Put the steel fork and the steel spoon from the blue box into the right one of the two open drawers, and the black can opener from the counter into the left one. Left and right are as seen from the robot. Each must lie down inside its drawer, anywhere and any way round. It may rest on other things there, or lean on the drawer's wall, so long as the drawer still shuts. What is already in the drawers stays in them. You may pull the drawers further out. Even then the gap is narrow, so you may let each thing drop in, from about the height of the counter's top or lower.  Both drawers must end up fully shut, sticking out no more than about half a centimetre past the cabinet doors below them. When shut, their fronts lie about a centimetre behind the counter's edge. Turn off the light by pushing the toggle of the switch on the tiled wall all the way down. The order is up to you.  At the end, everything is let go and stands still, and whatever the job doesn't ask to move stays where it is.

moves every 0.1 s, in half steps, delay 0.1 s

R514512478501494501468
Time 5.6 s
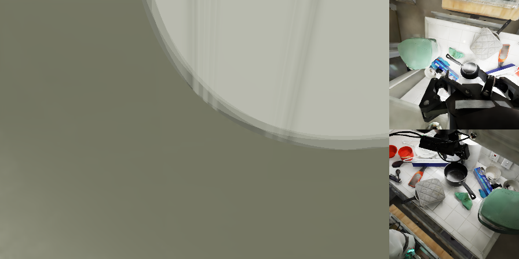C534 R271651691499598518483517403084e385582636

R529524453503490500468
R542536433504486501470
R542542417507480501480
R541544413509478502490
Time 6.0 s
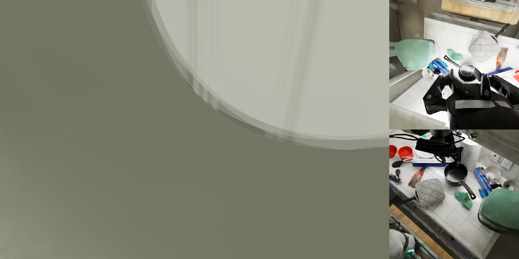C534 R273655686500598518487518402057e387583635

R536546412509476502500
R528538433509480502500
R521540435507480501500
R516542434508478500500
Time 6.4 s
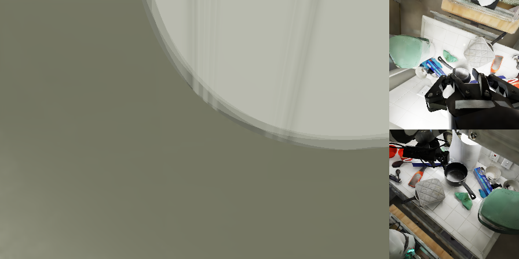C534 R277661673500598521498521402052e393584632

R512546427508476500500
R510538439508480500500
R508538437507480498500
R507540436507478498500
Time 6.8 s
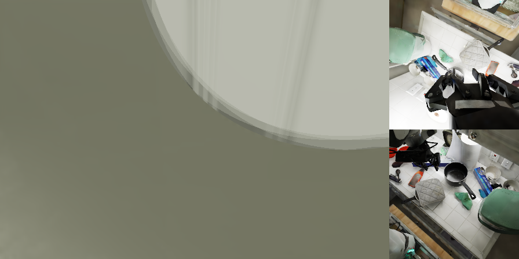C534 R278668662501597524511524404052e396585632

R503544428507476498500
R503538440507480498500
R498542439506480497500
R494544435507478495500
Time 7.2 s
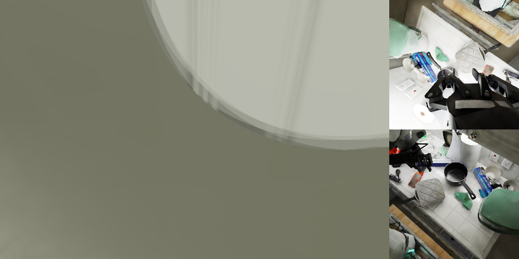C534 R279674652501596527523526406052e395585632

R491550427505476494500
R490544437505480494500
R490546437505480494500
R488546433505480494500
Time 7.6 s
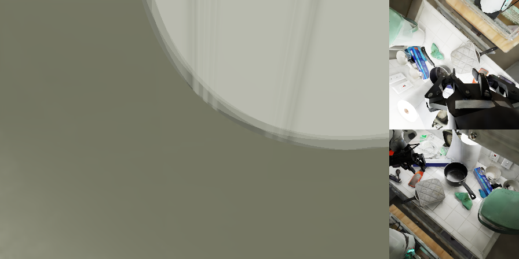C534 R278679642501596529533527410052e393584632

R488550424508478494500
R488540438507482495500
R485540436507482495500
R482538433507480495500
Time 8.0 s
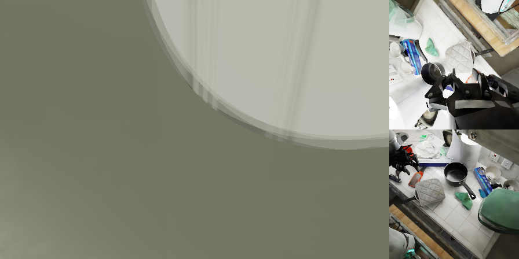C534 R278686632502595532544528415052e388583632

R480540423507478493500
R480532433505482494500
R478534429505482494500
R476534425505480494500
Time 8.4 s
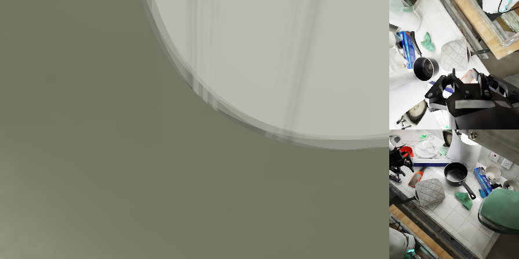C534 R278692622503594535555528421052e381582632

R476538416507478493500
R478532429505482494500
R479534425505482494500
R480534423507482493500
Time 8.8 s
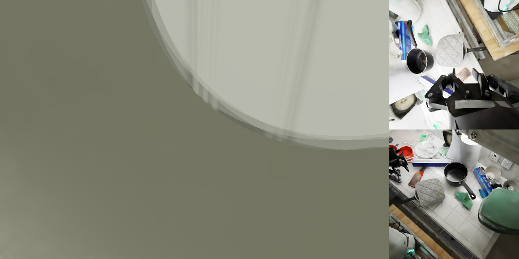C534 R277697611502592538564528429052e372582632

R480538415508480491500
R482530427507484493500
R483530426507484490500
R483530423508484488500
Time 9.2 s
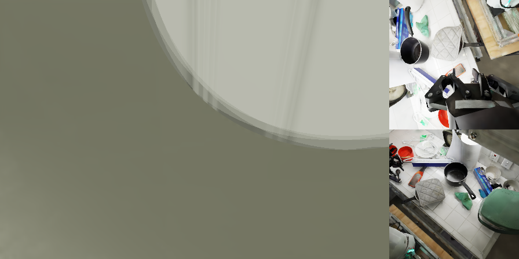C534 R275703600501592540573527437052e361582631

R484530416509482490500
R486526428508486491500
R486528423508484491500
R485528421509484490500
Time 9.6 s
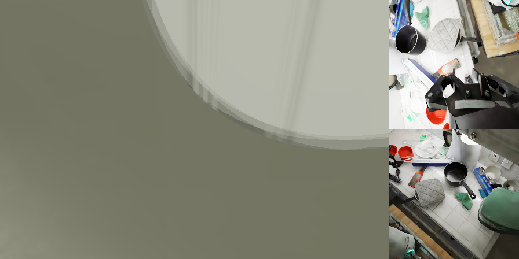C534 R274708589501590543580525446052e350585629

R484530413509482490500
R485524427508486491500
R482530424509486490500
R480532423511484491500
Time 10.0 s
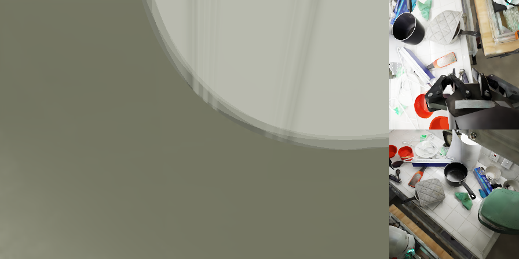C534 R274712577501589546587522456052e337591626

R480536415511482491500
R483530426510486492500
R482536427508488491500
R476540428508488491500
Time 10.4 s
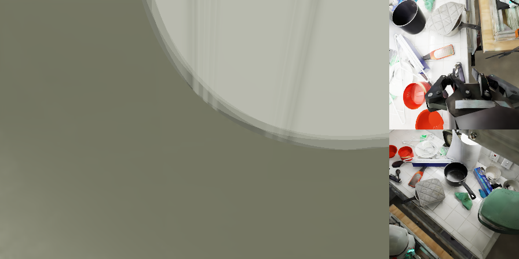C534 R273717567501587549592519465052e328597621

R472544426511486491500
R474540436510488492500
R473542446510490492500
R472540459507492493500
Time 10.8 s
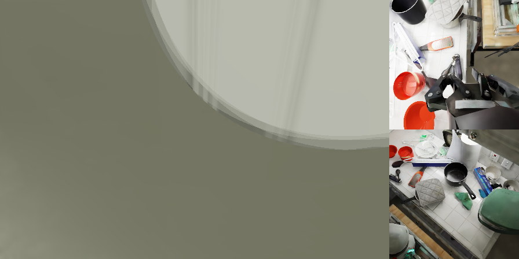C534 R272723557501586551594517471052e320606615

R471536469507492495500
R472530477506494497500
R475522480506494497500
R478516486506494497500
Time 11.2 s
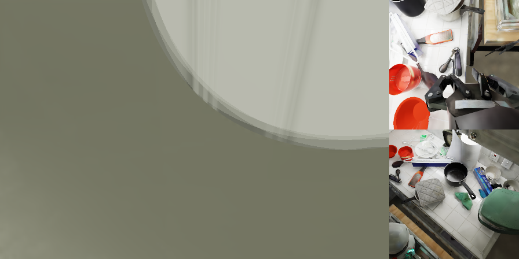C534 R269729552501585552595515474052e316613610

R479512487506494497500
R481510488504494498500
R482510490506494500500
R482510490506494500500
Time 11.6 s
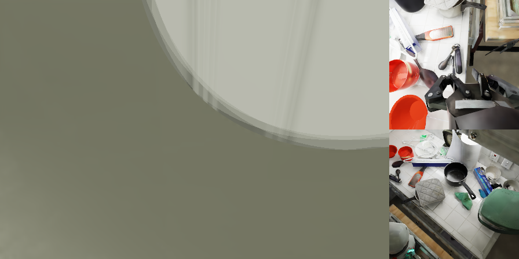C534 R268732549502585553596514475052e314616608

R484506494506494500500
R486502498506496500500
R486498501506496500500
R486494504
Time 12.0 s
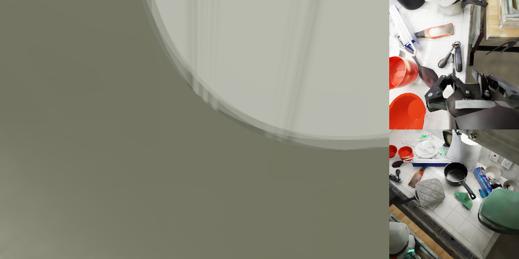C534 R268734548502585553596513476052e313618606

R486494504
R489494503
R492496503
R494498500
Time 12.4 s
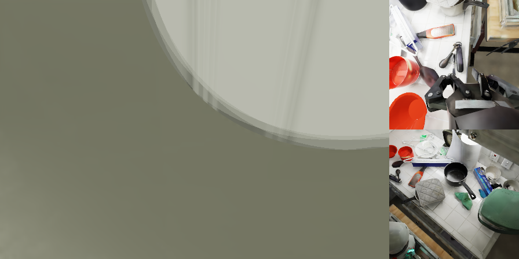C534 R267733548501584554596514477052e313619605

hold
hold
hold
hold
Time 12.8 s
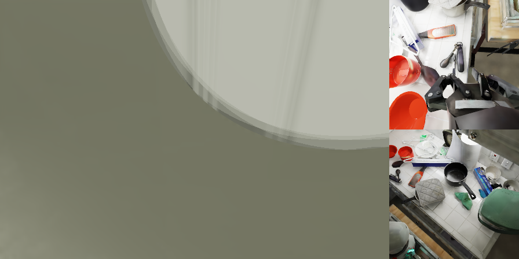C534 R266733548500583555597514478052e313619605

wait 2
R496514504
R492530509
R488544513
R487554515
R486560512
